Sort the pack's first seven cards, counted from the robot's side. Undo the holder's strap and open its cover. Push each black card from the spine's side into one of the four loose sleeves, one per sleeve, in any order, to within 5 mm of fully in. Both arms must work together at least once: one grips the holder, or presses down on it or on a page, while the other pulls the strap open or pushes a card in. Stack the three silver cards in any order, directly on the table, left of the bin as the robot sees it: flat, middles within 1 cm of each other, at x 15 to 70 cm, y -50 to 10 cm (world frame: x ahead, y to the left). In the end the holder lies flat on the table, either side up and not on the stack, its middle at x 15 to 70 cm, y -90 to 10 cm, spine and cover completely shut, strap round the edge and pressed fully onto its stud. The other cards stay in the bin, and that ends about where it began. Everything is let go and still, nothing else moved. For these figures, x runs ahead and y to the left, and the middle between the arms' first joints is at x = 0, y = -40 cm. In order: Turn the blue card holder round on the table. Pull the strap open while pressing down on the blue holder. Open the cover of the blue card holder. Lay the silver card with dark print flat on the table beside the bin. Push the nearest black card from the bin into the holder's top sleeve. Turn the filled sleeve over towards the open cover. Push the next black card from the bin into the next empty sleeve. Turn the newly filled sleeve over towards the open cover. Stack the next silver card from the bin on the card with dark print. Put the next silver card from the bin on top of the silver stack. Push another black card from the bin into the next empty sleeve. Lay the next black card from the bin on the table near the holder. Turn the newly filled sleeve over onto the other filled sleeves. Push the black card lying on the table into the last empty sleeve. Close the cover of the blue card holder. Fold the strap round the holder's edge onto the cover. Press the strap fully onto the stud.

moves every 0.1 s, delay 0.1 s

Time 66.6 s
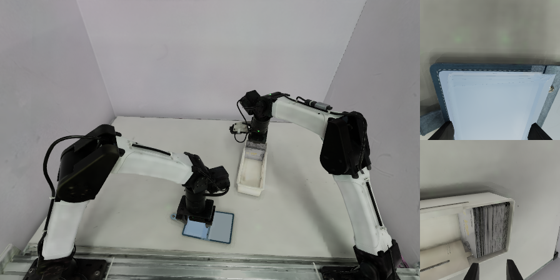C540 R550639415511591541523457588023 L490663336506600493598493483064

L520484507499504462486
L523489507500505465492
L525493506501506469494
L524497505502506473494
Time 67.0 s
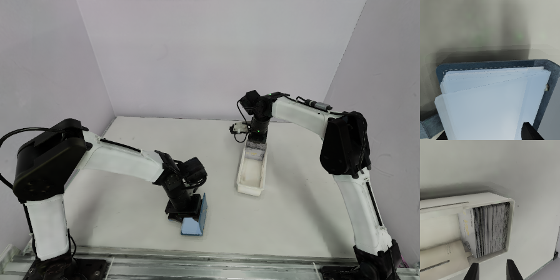C540 R550639415511591541523457588023 L488661337533594489593465487056

L524500505503506479494
L525502505504506484504
L522503506505506487500
L519503507506506489500
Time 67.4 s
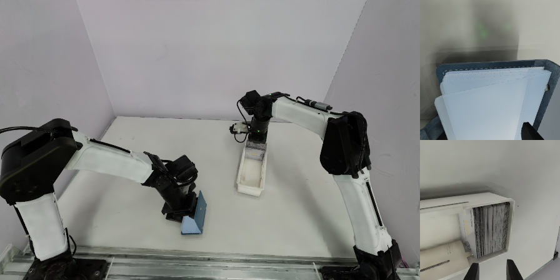C540 R550639415511591541523457588023 L488661337541590487590458488056

L513503509506506490500
L509503511506506491500
L509504511506506491500
L506504512507506493500
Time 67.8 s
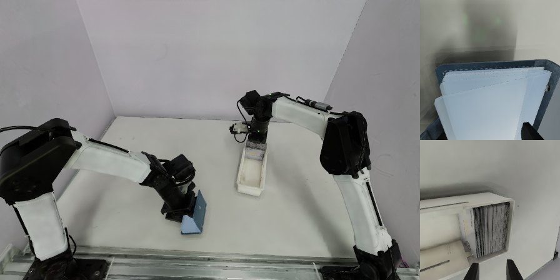C540 R550639415511591541523457588023 L488660337544588484588454489056

L503505513508506494500
L501505515509505495500
L501505515509504496500
L498506516510503498500
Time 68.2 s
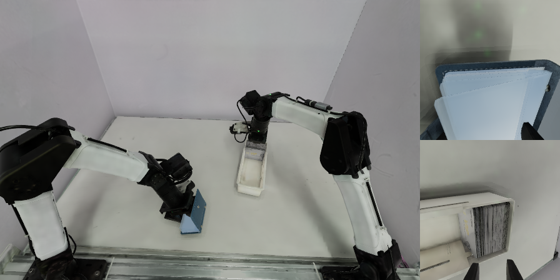C540 R550639415511591541523457588023 L487660337548586482586450488056

L496506518510503499500
L494506519510502500500
L494506519510501500500
L494507519511500501500
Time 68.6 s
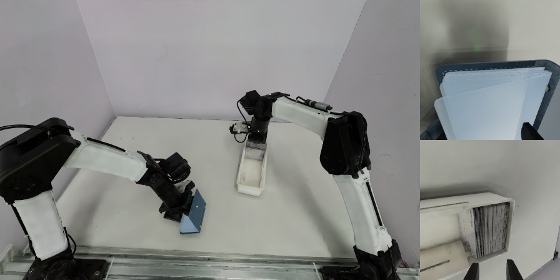C540 R550639415511591541523457588023 L487660337550584480584447486056

L495507519511500502500
L495507519511500503500
L495507519511500503500
L495507519511499503500
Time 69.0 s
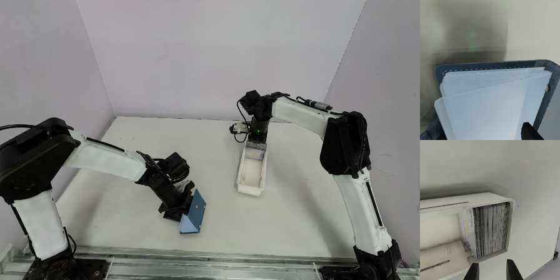C540 R550639415511591541523457588023 L487659337550584480583447485056

L495507519511499503500
L495507519511499503500
L495507519511499503500
L497502509505500501500
L500498501501500500500
L500497500
L507498503501499504500
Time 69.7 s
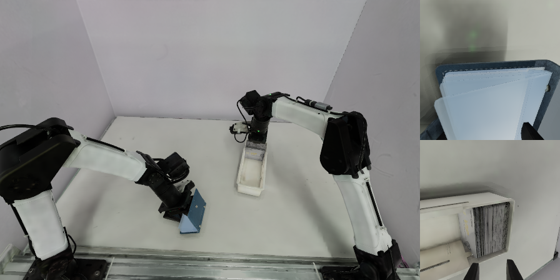C540 R550639415511591541523457588023 L487659337550584480583446486056

L513498504502499507500
L515498505502498508500
L516500506504498509500
L517500507505499507500
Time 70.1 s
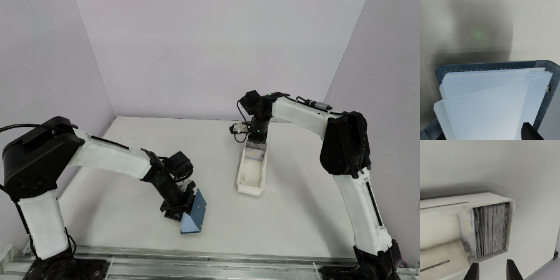C540 R550639415511591541523457588023 L488660337544587479588453488056

L519500507505499506500
L520500508505499504500
L521500509505500503500
L520501508506501500500
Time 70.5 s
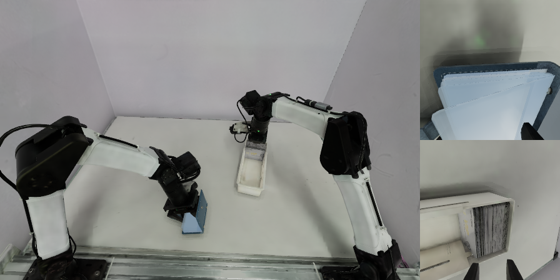C540 R550639415511591541523457588023 L489661338535591478592463491056

L520502508506501498500
L519502508507502496500
L519502508507502495500
L519501508507502495500
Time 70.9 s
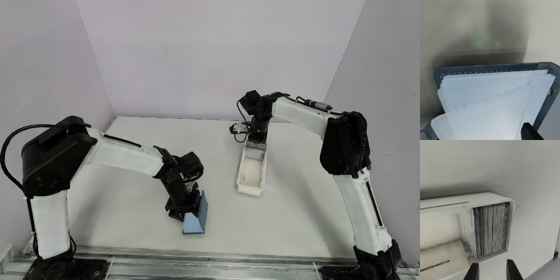C540 R550639415511591541523457588023 L489661338534592479593464491056

L519501508507502495500
L519501508507502495500
L519501507507502495500
L519501507507502495500
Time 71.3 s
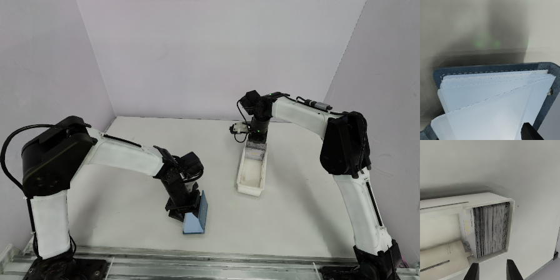C540 R550639415511591541523457588023 L489661338534592479593464492056

L518501507506503495500
L518501507506503495500
L518501507506503495500
L518500507506503495514
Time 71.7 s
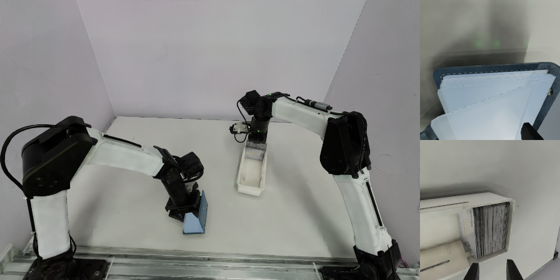C540 R550639415511591541523457588023 L489661338534592479593464492057

L518498507506503495505
L518496507506503495514
L516495507506502496507
L516492507506503495520
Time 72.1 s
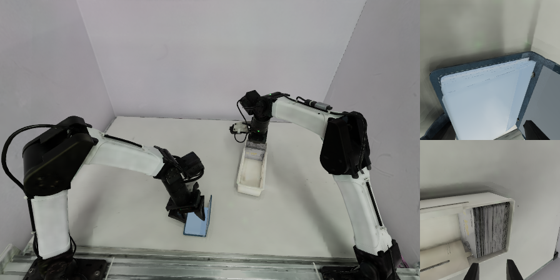C540 R550639415511591541523457588023 L490661338535591479592463491070

L514492506506502496513
L513490506506503497509
L510490506506502498500
L510490507506502498500
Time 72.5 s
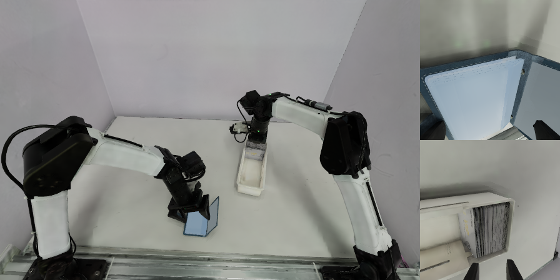C540 R550639415511591541523457588023 L492660338536591479592461491083

L510490507506502498500
L510490507506502498500
L511490507506502497500
L511490506506502497500
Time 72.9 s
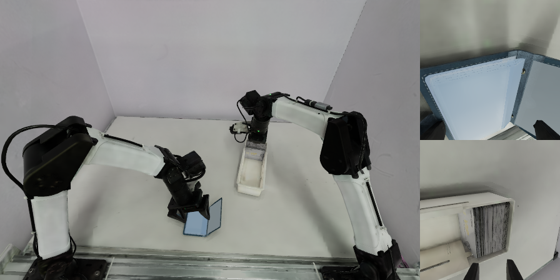C540 R550639415511591541523457588023 L491660338535591479592462491083

L511490506506502497500
L511490506506502497500
L510491506505502497500
L511491504504502496500
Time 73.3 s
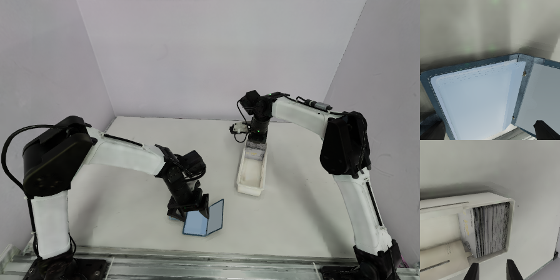C540 R550639415511591541523457588023 L491660340533593483593465490083

L510492501502502495500
L508494499501502496500
L507495499500502496500
L506495500500501496500
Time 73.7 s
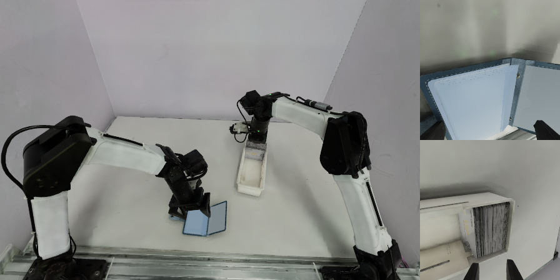C540 R550639415511591541523457588023 L492659340534593484593464488083

L506495500500501496500
L505495500500500496500
L503496499
L502497499
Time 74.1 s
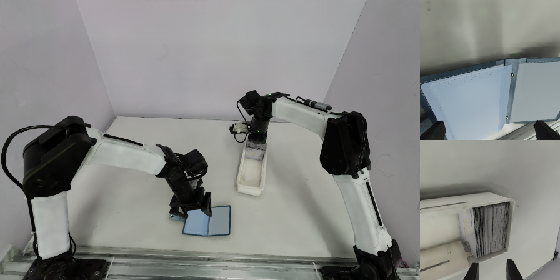C540 R550639415511591541523457588023 L494658340536592484592462487083

L500498498
L498500498
L497502498
L497503498
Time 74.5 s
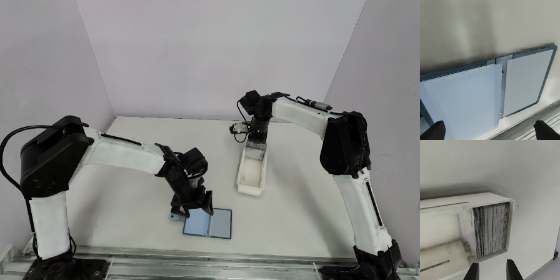C540 R550639415511591541523457588023 L494657340538591484591460487083

L496503498
L496503498
L497503498
L498502499
hold
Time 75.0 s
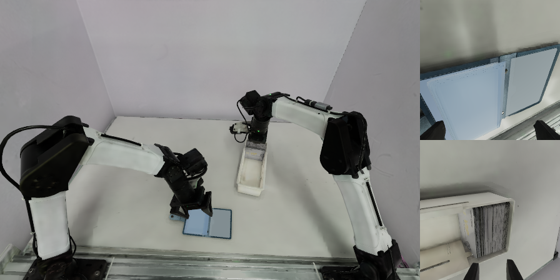C540 R550639415511591541523457588023 L494658340537591484591461487083

hold
R503515502500501500500 L495491501
R506529503500502500500 L490481501
R507533503 L488478501
R506526504 L477480501500499494492
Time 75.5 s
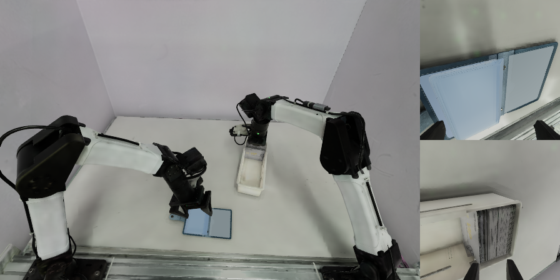C540 R552646414513591539523459589023 L493653339539591485590459487082

R503515508503502501500 L466487503500497488492
R501511508503502501500 L455493503500495482485
R501513506 L458491506502495476491
R503512505 L468487508505497473485
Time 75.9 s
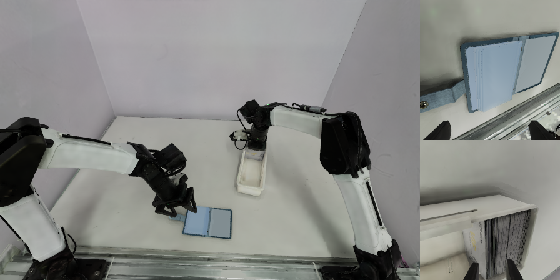C540 R551649416512591541523458587023 L476651338552584487585447496066

R504511504 L477486509506499473490
R504508503 L485487509506500476493
R504506503 L489491508505502480486
R505505503 L491494506504503483486
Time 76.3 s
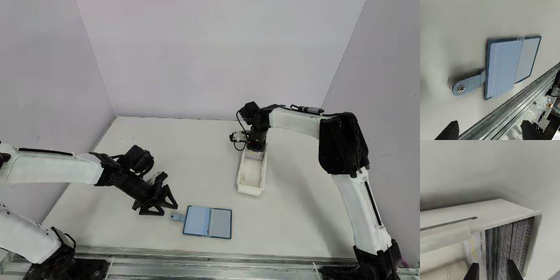C540 R551650416511590541524457587023 L469649340567574493574433498054

R505505503 L492496505503504486491
R505505503 L493497504503504488500
R505505503 L495497503503504490500
R504504503 L495497503503504491500
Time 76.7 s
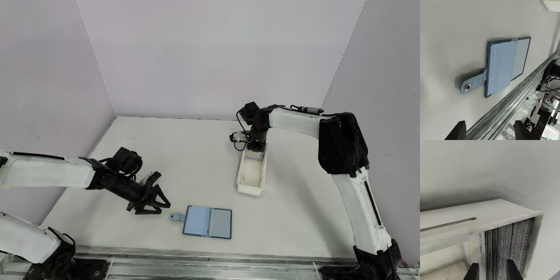C540 R552651416512591541524458587023 L466649341574567493567426498045

R504503503 L495498502502503491500
R504502503 L494498503502503492500
R503501502 L495499502502503493500
L498498502502503494500
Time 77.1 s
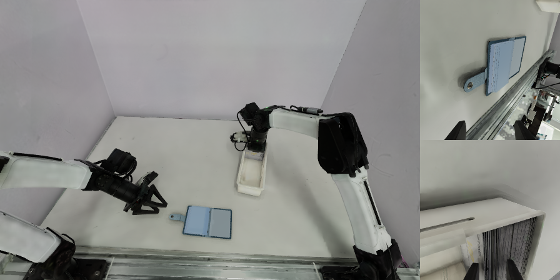C540 R553652417512591541524458587023 L463649341578563493563422497045

L500499501502503496500
L500499501501502497500
L500500502501502497500
L500500502501501497500
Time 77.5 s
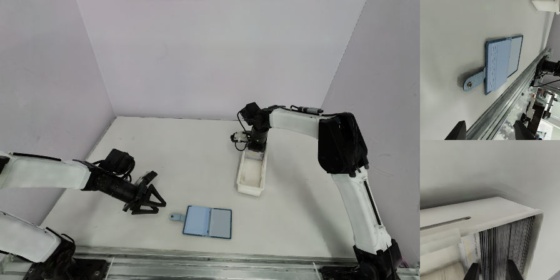C540 R553652417513590541525457587023 L463648341579561493561421496045

hold
hold
L500502500
hold
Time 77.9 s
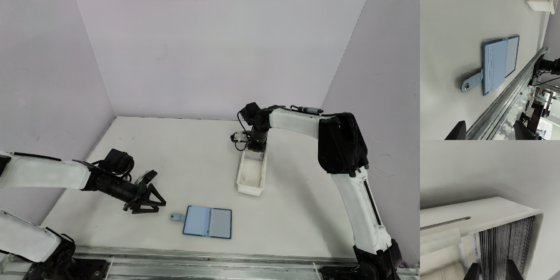C540 R553652417513590541525457587023 L463648342580559493559419495045

hold
R499500500500500500496 L492502500499500497485
L486504501499500494485
L483505500499500492490
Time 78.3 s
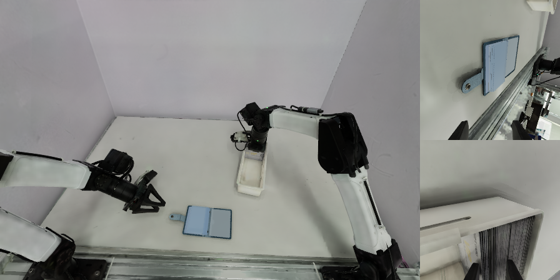C540 R553652417513590541525457587020 L461649343582557493557418496031

L485504498499502492500
L490501496500503492500
L492499497500503493500
L493500495499503494500
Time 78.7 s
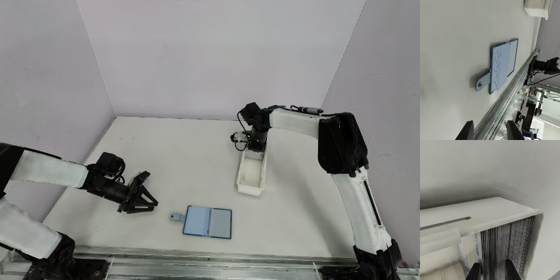C540 R553652417513590541525457587020 L456650344586551494551414495031

L494500493498503495500
R500499500500500500495 L496500493498502497500
R500498500500500500495 L499499493498502498500
R500497499500500500491 L500498493497502499500
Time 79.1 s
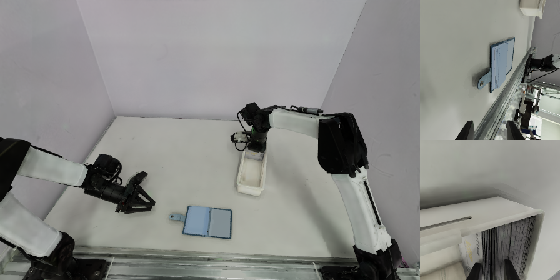C540 R553652417513590541524457587015 L455650344587548494548412494031

R499495499500500500494 L500499493497501499500
R499495500500500500494 L500499493496501500500
R499494500 L500499495497500500500
R500494501501500501491 L500500496
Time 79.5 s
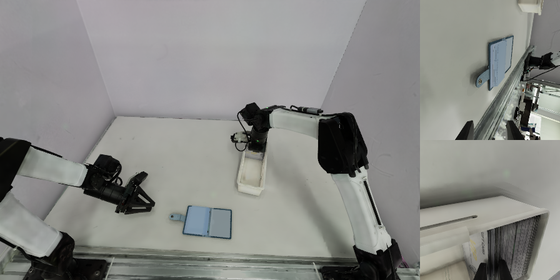C540 R553652417513591540524458587007 L455650343588548492547412495031

R499494501501500501493
R499494501
R498494501
R499494501
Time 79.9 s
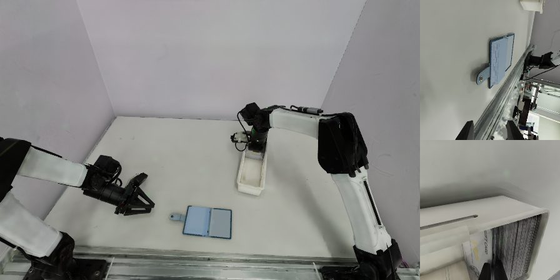C540 R553652417513591540524458587002 L455651342587548492548412496031

R499495501
R499495501
R499495501
R499495501
R499495501
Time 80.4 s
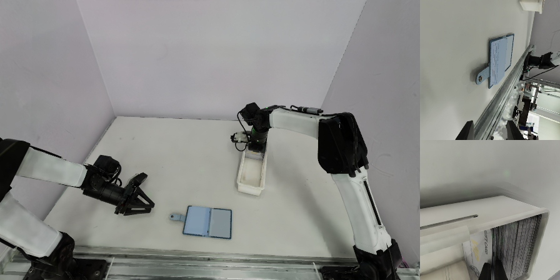C540 R553652417513591540524458587002 L455650342588548492548412496031

R499495501
R499495501
R499495501
R499496501
R499496501
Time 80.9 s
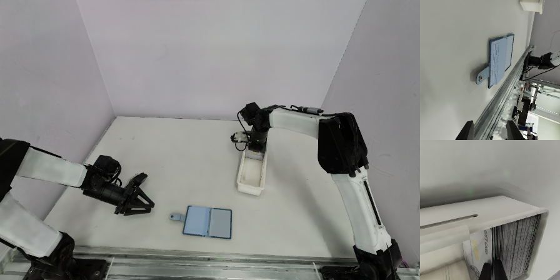C540 R553652417513591540524458587002 L455650342588548492548412496031

R499497500
R499497501
R499497501
R499497501
R499497500
R499497501
R500497501
R500497501
R500497501
R499497500
R499498500
R499498500
hold
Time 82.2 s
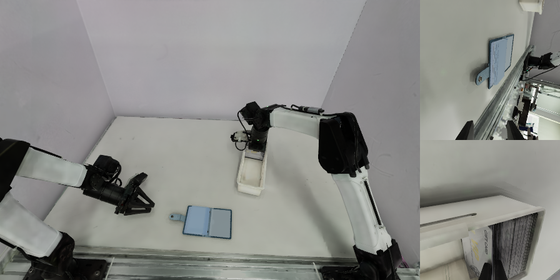C540 R553651417513591541524457587002 L455650342588548492547412496031

hold
R500502500
R500502500
R500502500
R500502500
R499501498
R499500496
R498497494
R499495492
R499491492
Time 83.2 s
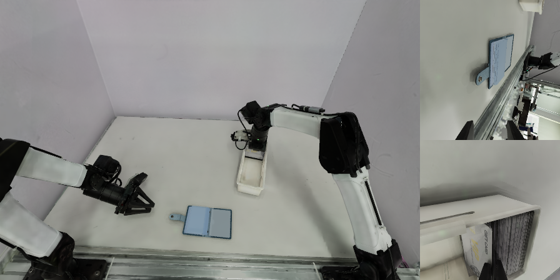C540 R553648417512590542525456586002 L455650342588548492547412496031

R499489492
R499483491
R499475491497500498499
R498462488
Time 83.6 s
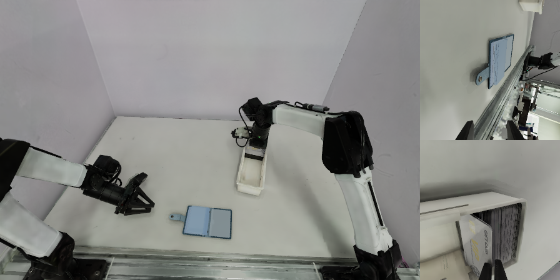C540 R553644417512590542526456586002 L455650342588548492547412496031

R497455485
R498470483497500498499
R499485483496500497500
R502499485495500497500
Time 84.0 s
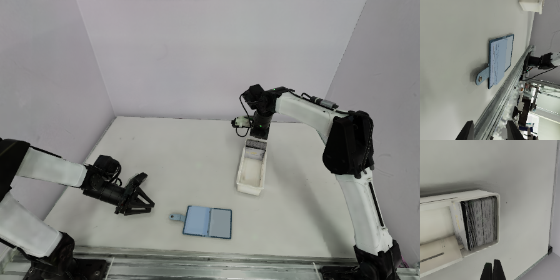C540 R551631416510589545526454585000 L455650342588548492547412496031

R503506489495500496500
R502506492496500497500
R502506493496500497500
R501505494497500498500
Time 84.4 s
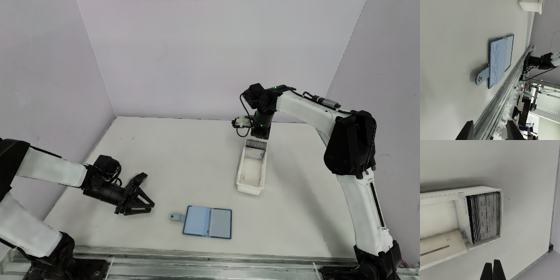C540 R552632414511590542526456586000 L455650342588548492547412496031

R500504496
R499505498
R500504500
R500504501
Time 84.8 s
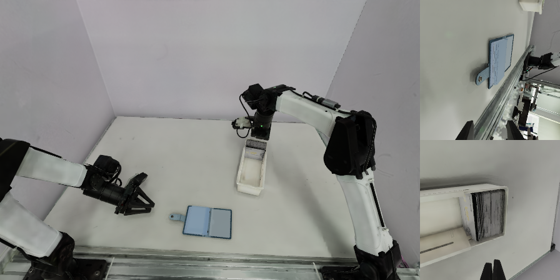C540 R552632413512590541525457587000 L455650342588548492547412496031

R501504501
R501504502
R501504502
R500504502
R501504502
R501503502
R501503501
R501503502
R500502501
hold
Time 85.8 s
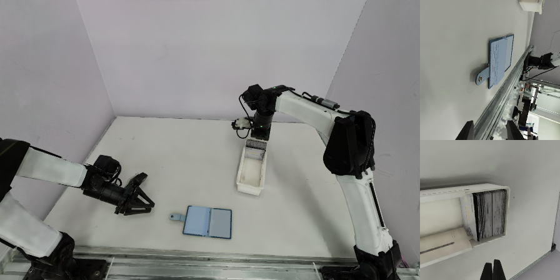C540 R552633413512591540525458587000 L455650342588548492547412496031

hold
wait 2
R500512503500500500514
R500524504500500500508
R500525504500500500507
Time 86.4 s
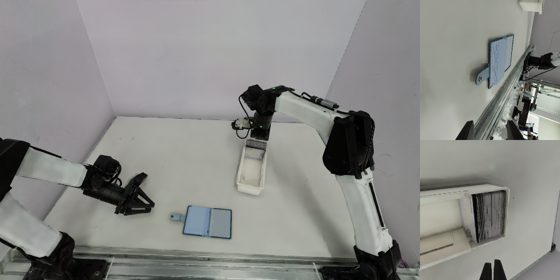C540 R551634414512590542525456586008 L455650342588548492547412496031

R501533501498500499504
R501530502499500499507
R501529502499500499505
R502526501
